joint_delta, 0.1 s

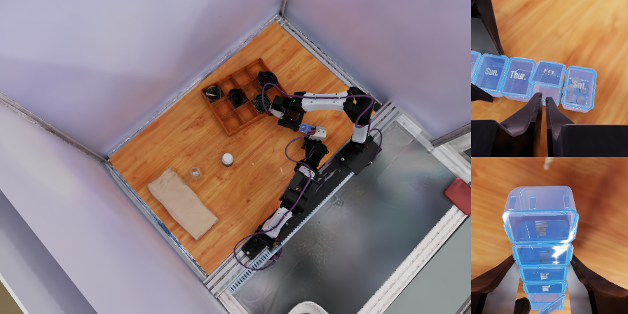R joints 27 108 69 -52 1 -2, 263 -176 18, -1 -1 -100, 47 -88 1, 39. L joints -76 121 57 45 -25 -7, 190 -186 40, 61 -73 -31, -77 -64 -2, 0. Camera 90 399 1467, 17 -17 -97, -68 -73 1

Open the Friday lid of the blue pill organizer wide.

R496501502500496497489 L502500503514502501500
